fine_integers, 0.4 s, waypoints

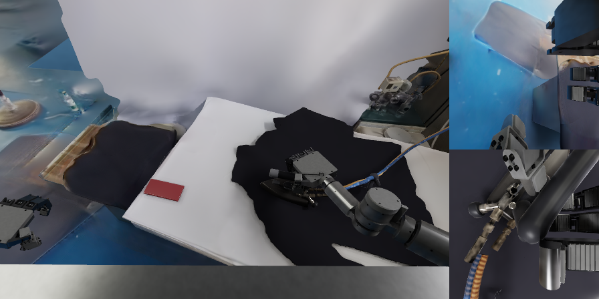R 489 -276 86, 1 0 -100, -98 18 -1, 21, tips -60 -77 126, -66 -109 132, -37 -113 120, -6 -90 62. L 310 624 70, -8 12 -99, 91 41 -2, 86, tips -59 65 140, -76 159 130, -55 188 129, -11 105 32. Base. Camera 58 -1 775, 64 0 -76, 0 -100 0
48916,-27630,8636,-20138,24064,-87,2117,-5981,-7695,12613,-6589,-10877,13175,-3669,-11295,12009,-570,-8952,6246,31004,62391,7020,-16347,-25277,-922,8576,-5857,6523,13999,-7576,15916,13010,-5528,18779,12929,-1107,10468,3201,0,0,0

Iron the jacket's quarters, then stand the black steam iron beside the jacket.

46414,-27140,8636,-20138,24064,-87,0,-5960,-7704,12585,-6630,-10962,13234,-3644,-11227,11948,-552,-8986,6378,31010,62290,7033,-16257,-25276,-896,8665,-5836,6604,13955,-7502,15772,12996,-5484,18695,12939,-1099,10467,3226,-1,-3,-6
